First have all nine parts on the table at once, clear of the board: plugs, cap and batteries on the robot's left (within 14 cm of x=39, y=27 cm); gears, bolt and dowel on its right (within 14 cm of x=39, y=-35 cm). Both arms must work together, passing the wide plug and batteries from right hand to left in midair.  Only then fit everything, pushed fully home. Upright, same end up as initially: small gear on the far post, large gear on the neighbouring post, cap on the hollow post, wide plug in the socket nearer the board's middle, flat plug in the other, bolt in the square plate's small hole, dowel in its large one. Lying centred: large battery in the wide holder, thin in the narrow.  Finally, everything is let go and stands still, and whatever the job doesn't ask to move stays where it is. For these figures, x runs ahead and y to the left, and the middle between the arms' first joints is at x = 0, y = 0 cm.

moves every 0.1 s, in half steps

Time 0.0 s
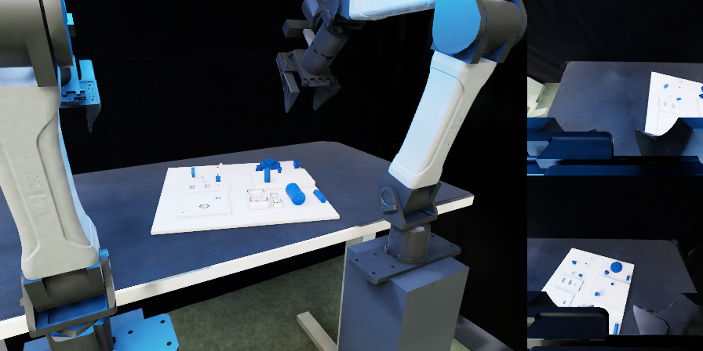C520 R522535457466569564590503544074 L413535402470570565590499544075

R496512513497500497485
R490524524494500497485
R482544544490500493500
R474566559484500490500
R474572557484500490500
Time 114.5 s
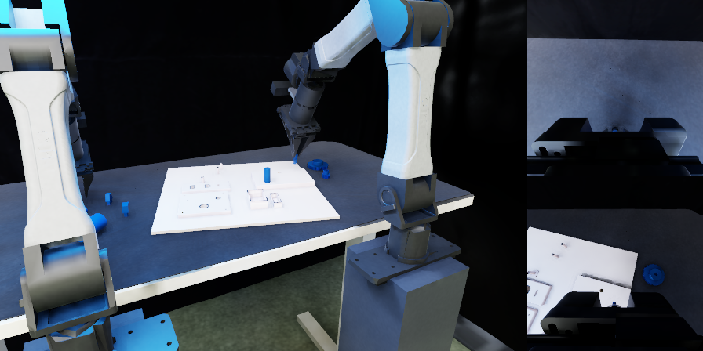C520 R523568470479583551593500538009 L393581436477585547589499545030

R592496456493524499491
R568488469494518500491
R567486470497518500491
R571490469497520500491
R579496463494522500491
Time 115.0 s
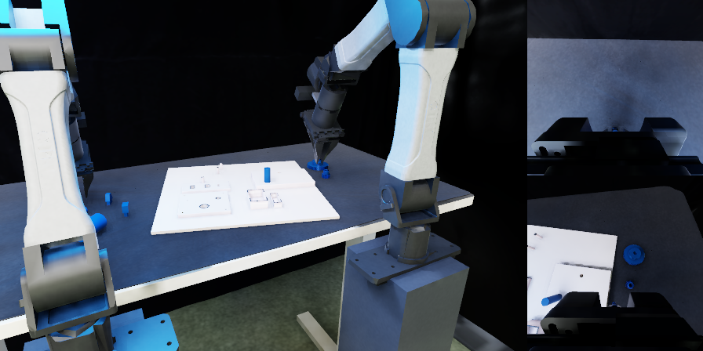C520 R537570464487586550597500526009 L393581436477585547589499545030

R561492473497518500491
R535506484501510501491
R516516487506504503491
R510522496510502504491
R510512510516502504491
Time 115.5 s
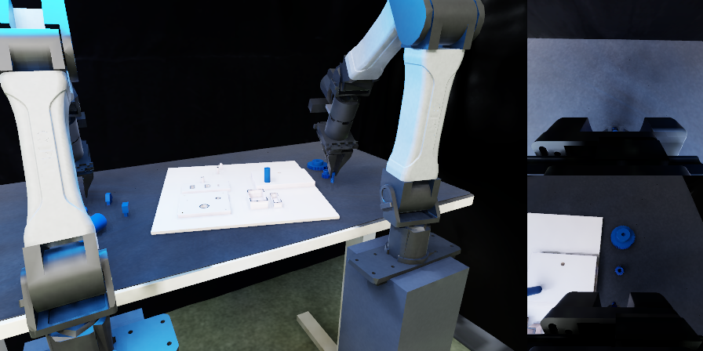C520 R544577458491588546598500520009 L393581436477585547589499545030

R506496523520500506491
R501488527517500506491
R500488525513500504491
R500490520508500503491
R501498513503500503491
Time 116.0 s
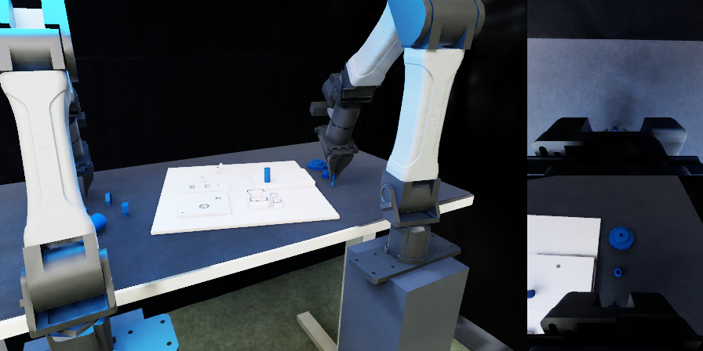C520 R544579460490586550598500519009 L393581436477585547589499545030

R501506507499500501491
R501506507
R501504507
R503500508
R503500508
R501500507
R501500507
R501500507
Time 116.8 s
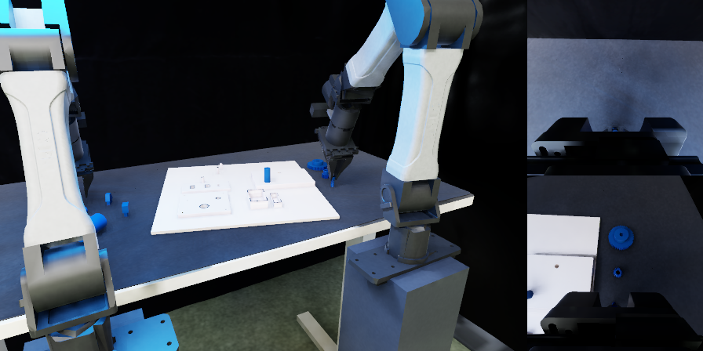C520 R544580460490586549598500519009 L393581436477585547589499545030

R501500507
R500500506
R501500504
hold
R500494503501500501491
R499488501503500500491
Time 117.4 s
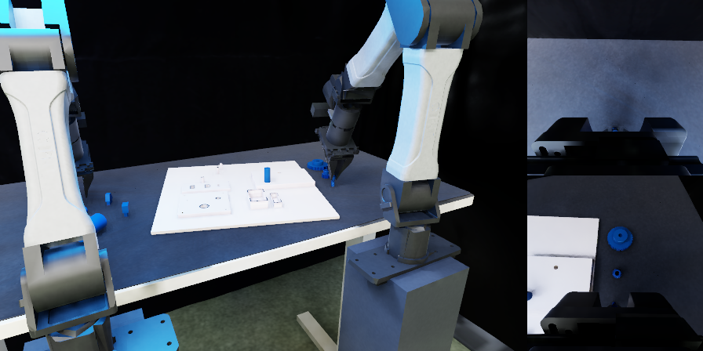C520 R545580460490586550598500518009 L393581436477585547589499545030

R500488500503500500520
R500490500503500500520
R497490500503500500519
R497490500
R497490500
R497490500
R499472496
R500452492
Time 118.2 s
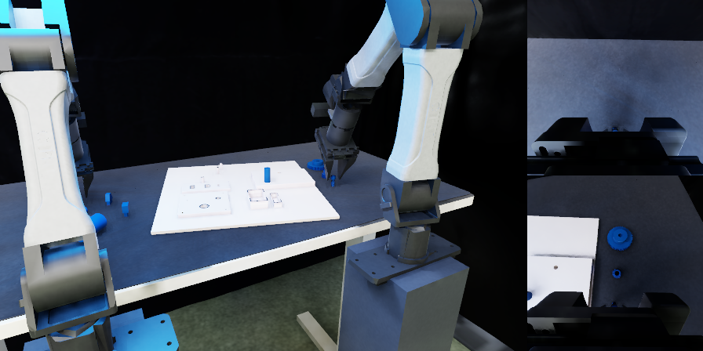C520 R545580460490586550598500518029 L393581436477585547589499545030

R484428482503494500511
R469408480504488501511
R441420480504480501505
R419448476500472500500
R417474470496470499500
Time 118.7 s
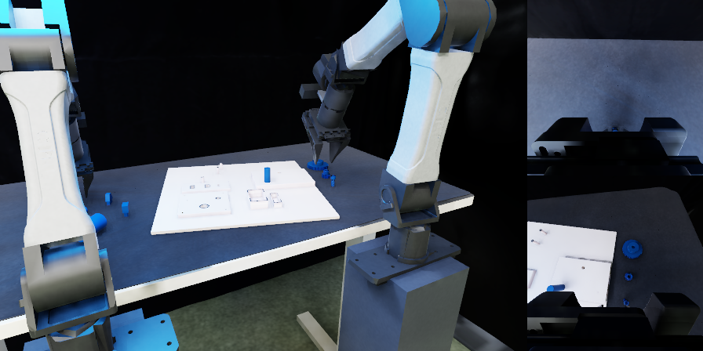C520 R536568458484584551596500529040 L393581436477585547589499545030

R418484469494472497500
R417484476494472497500
R418486483494474497500
R424488483494476497500
R436492482496478499500
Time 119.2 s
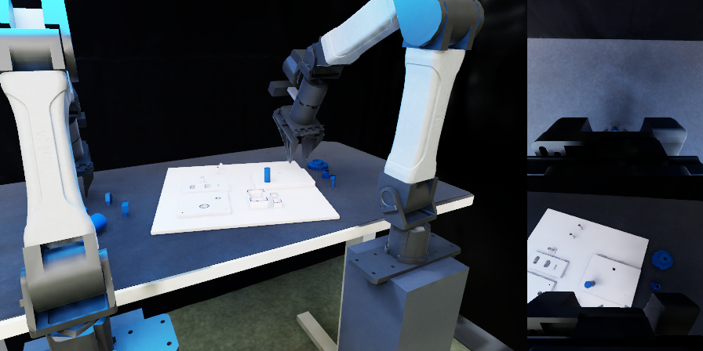C520 R519566455475585546588500547040 L393581436477585547589499545030

R446492483496482499500
R455494486496484499500
R460492489496486499500
R469494489496490499500
R475494489497490497500
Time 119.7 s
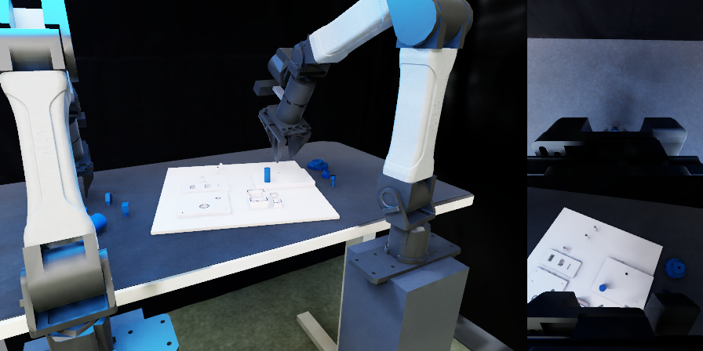C520 R512565453471585544584500554040 L393581436477585547589499545030

R476496490497490497500
R475496489496490499500
R475494489496490499500
R475494489497490497500
R476494490497490497500
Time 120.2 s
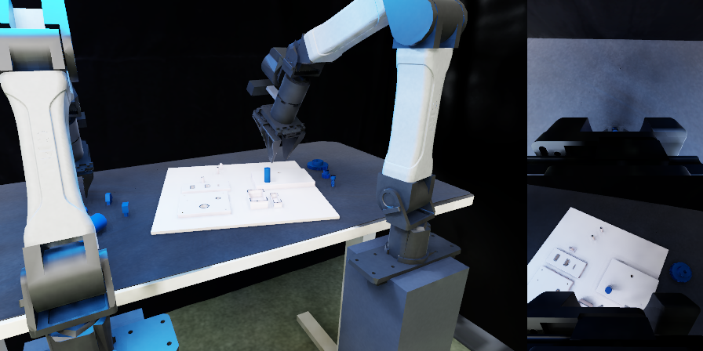C520 R508565453470585543582500557040 L393581436477585547589499545030

R482496490497492497500
R489496491497494497500
R493496493497494497500
R493496493496494499500
R493496493497494500500
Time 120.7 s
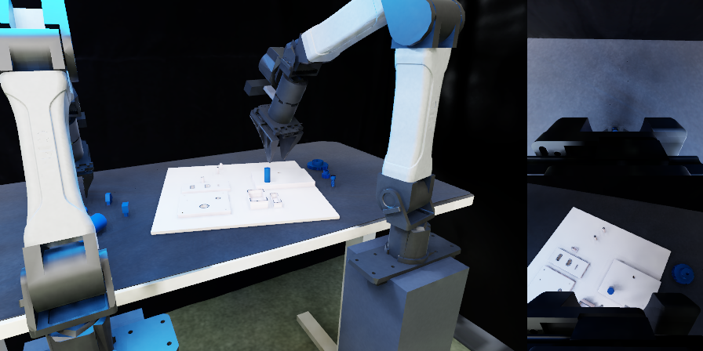C520 R508565453470586542582500558040 L393581436477585547589499545030

R493496493499494499500
R493498493
R494498494
R496500496
hold
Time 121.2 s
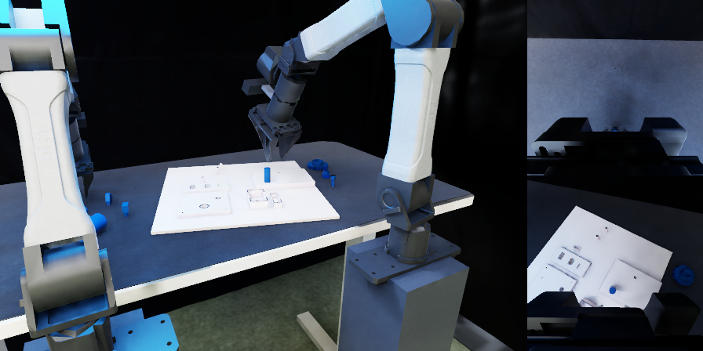C520 R507564452470586541580500560040 L393581436477585547589499545030

hold
R493516504
R489530511
R483542517
R479540521
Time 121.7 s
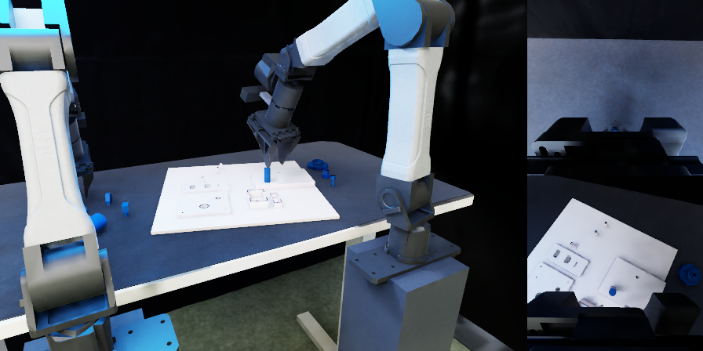C520 R506569452472588538580500560040 L393581436477585547589499545030

R479534521504500504500
R480528520506500506500
R484524516506500506500
R486522514506500506500
R487524513504500504500
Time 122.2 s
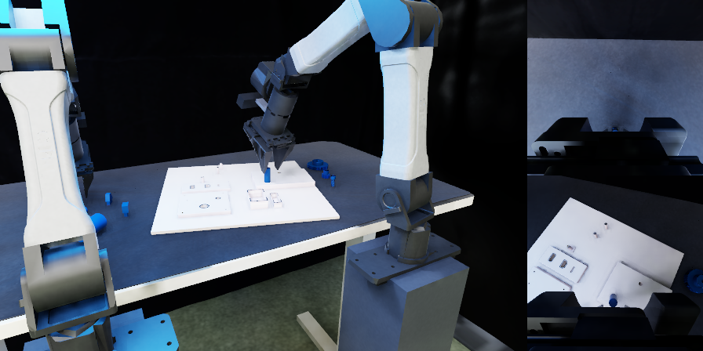C520 R504572455471587539580500560040 L393581436477585547589499545030

R489528508
R490530507
R492522506
R496518504
R497514503
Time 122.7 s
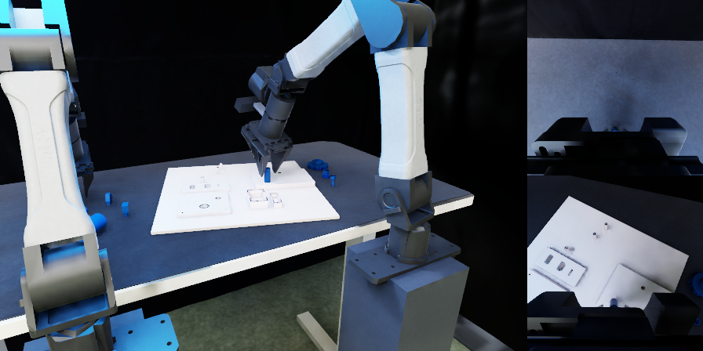C520 R503575456471587539580500560040 L393581436477585547589499545030

R499514501
R500514500
R500514500
R500512497
R500508500
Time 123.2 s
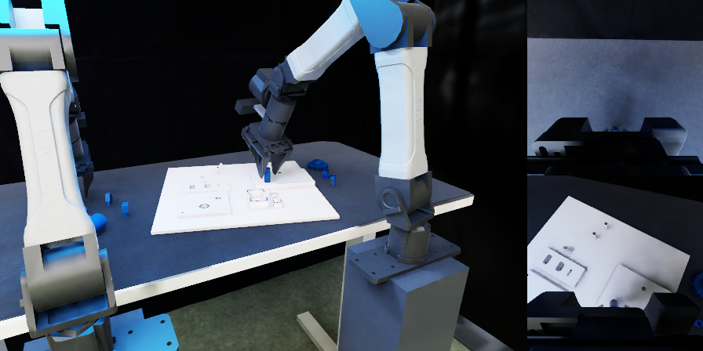C520 R503576456470587540580500560040 L393581436477585547589499545030

hold
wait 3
R501502496
R501502496
hold
hold
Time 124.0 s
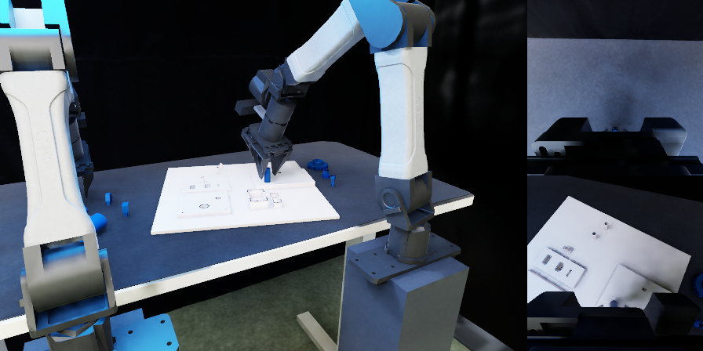C520 R502577456470586540580500560040 L393581436477585547589499545030

hold
hold
R501500499499500501460
R501500499499500501460
R501498499500500500475
R500498500500500500488
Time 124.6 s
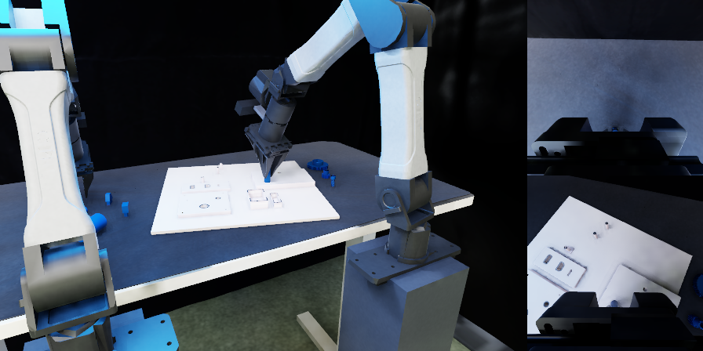C520 R502577456469586540580500561013 L393581436477585547589499545030

R501498501500502500488
R501498501500502500488
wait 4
R499490501501500501490 L501480496
R499482501504500504490 L504460490
R499474504506500506490 L513432484500500500507
R497468503508500506490 L520404477501502501507
R496464504508500506490 L518386482
R496460504510500507490 L537392477510506504500
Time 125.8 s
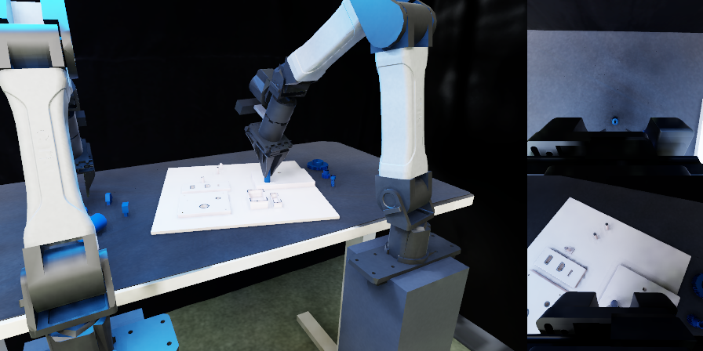C520 R502576456469586540580500560013 L396578431479588543589499545037

R497456506510500507490 L557412475513510507500
R497454506511500509490 L576442463510514504500
R496452507511500509490 L585468455507516504500
R496452507513500510490 L578476462510516504500
R494452508513500510490 L571470469514514506500
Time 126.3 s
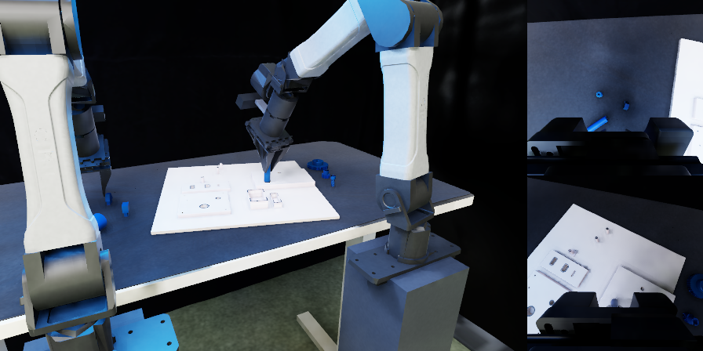C520 R502573456467584542580500560013 L411575421484589543593499537037

R501446507511500509490 L568460477518514507500
R510440507510502507490 L568456483521514507500
R516436507507502504490 L565460483521512507500
R545446509504514504490 L552464487520510506500
R571454514503524503490 L538468493518506504500
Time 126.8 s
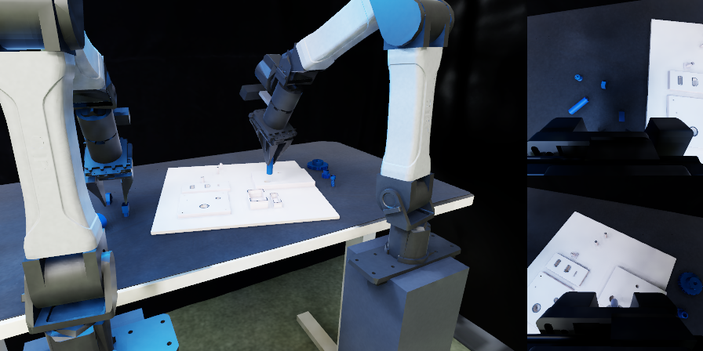C520 R505567457467583545582501558012 L425575413488588547597499526037

R586460516501530501490 L527466499518502504500
R596472509500532500490 L516466507516500504500
R600488499497530497490 L507464513516498504500
R605494494494530494490 L500466514516498504500
R581492496497524494490 L497466514516498504500
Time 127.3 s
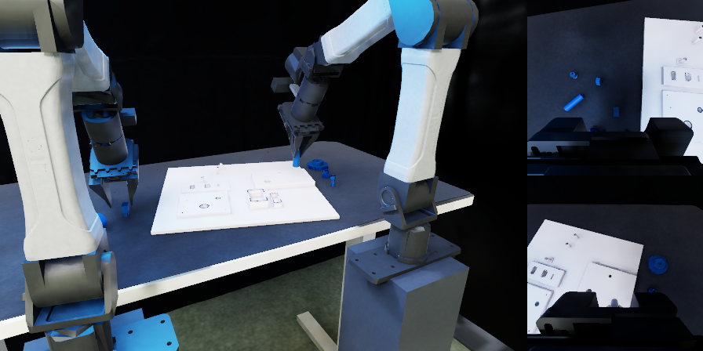C520 R522565460476583550591502541012 L428575411488587548597499525037

R581490499499524496490 L499466513514498503500
R585490497499526496490 L499466513514498503500
R600490499497530497490 L500470511511498503500
R582488497497524497490 L500482508507498501500
R578488496497524497490 L501494504
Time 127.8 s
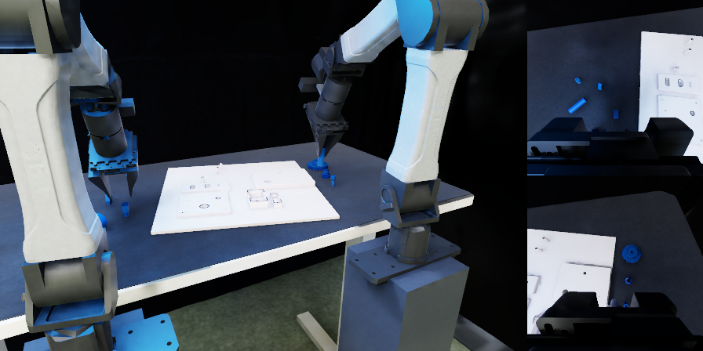C520 R537565462485585551597502524012 L428571413487584553597499526037

R581490496499524496490
R595490496499528496490
R579488494499522496490
R575498493500520497490
R574508494501520496490
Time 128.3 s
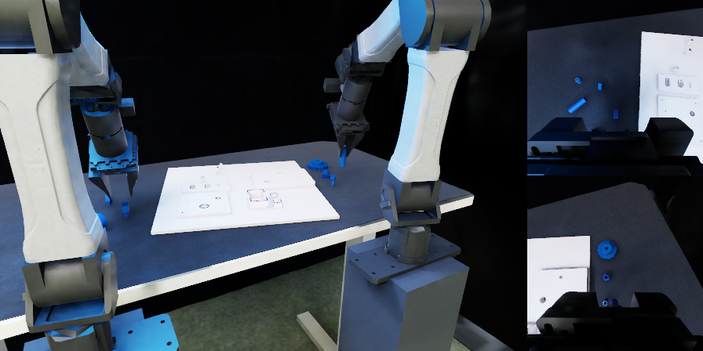C520 R552566463495586550600502507012 L428571413487584553597499526037

R576514497503520497490
R554520506508514497490
R527522516514504497490
R510524518514498497490
R507520521516496496490
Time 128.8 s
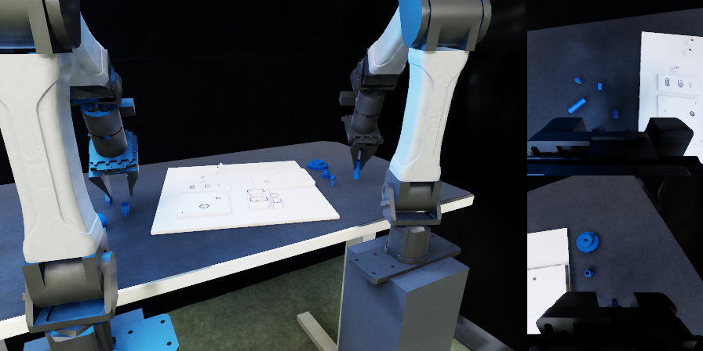C520 R559573460499587549600502499012 L428571413487584553597499526037

R507510524516496496490
R507510521511496497490
R507510518506496497490
R508512514
R508518508499496496490
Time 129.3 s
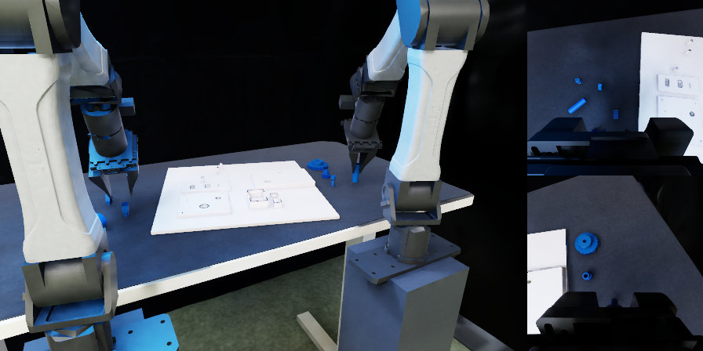C520 R559576462499586551600502499012 L428570413486583553597499526037

R508518506497496497490
R508516506 L500504497
R507508507 L500504497
R508502508 L500504497
R508500508 L500504497
R508500508 L500504497
